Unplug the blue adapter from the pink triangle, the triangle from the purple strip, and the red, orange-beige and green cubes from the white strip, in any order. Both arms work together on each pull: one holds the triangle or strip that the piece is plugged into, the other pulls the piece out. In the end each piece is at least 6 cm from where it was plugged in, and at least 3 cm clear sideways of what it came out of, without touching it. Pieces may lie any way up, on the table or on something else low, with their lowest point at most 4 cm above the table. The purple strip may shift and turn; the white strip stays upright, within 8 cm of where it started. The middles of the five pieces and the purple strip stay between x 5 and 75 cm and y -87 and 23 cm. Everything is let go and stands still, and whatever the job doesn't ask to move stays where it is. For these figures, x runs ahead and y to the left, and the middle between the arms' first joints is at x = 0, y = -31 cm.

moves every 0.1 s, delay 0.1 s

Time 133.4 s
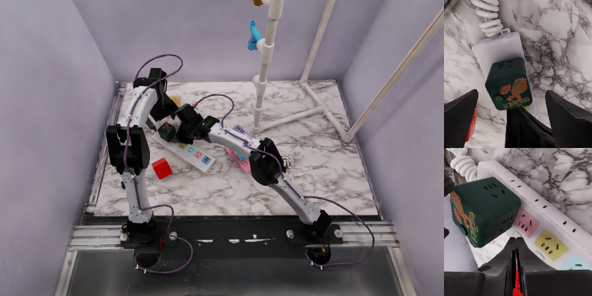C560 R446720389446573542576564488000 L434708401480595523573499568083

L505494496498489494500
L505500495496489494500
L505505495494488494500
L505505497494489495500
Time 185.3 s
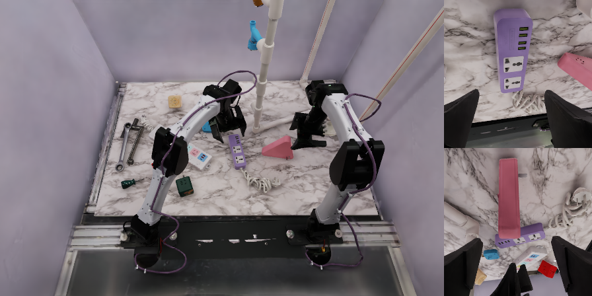C560 R568698374497600493487493401086 L508710385522597512594476524081

R486484513508503508500
R485484515509503508500
R485484516510503508500
R485484516510502508500
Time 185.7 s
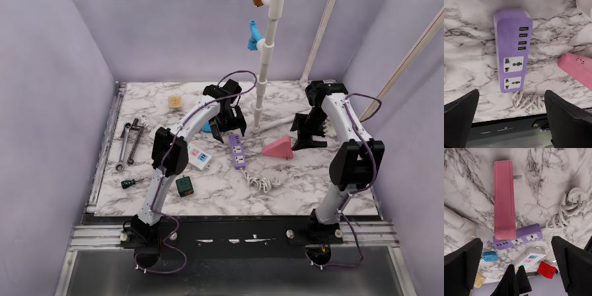C560 R567697373497600492486492401086 L508710385522597512594476524081

R487485515509501507500
R490488512507501506500
R494491507505500504500
R497495502503500502500
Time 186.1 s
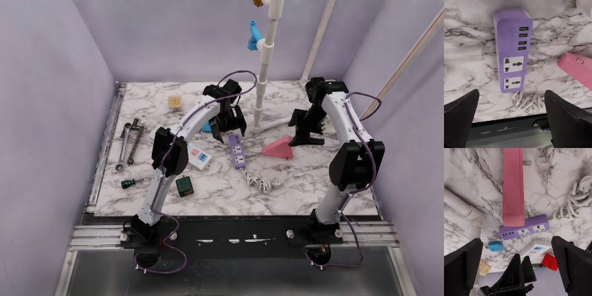C560 R564695377491600498484497401086 L508710385522597512594476524081

R499497500
R500498499
R501500498
R501502498
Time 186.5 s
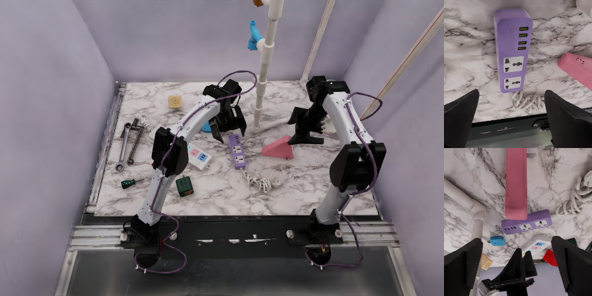C560 R564693377490599500484499401086 L508710385522597512594476524081

R501503498
R501502498
R501502498
R501502498
R501502498
R501502498
R501502499
R502502499
R502502499
R501502499
R501502500
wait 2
